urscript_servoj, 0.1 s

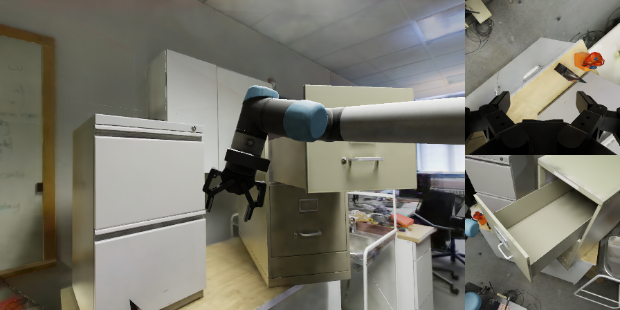R joints -176 -106 100 -100 -81 -141, 422 204 413, 26 17 -95, 52 80 29, 85. Camera -27 518 539, 80 -59 3, -59 -80 -2
servoj([-3.0699, -1.8537, 1.7453, -1.7444, -1.4133, -2.4577])
rq_move(1)

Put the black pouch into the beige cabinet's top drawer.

servoj([-2.9153, -1.7636, 1.7984, -1.8186, -1.4788, -2.3066])
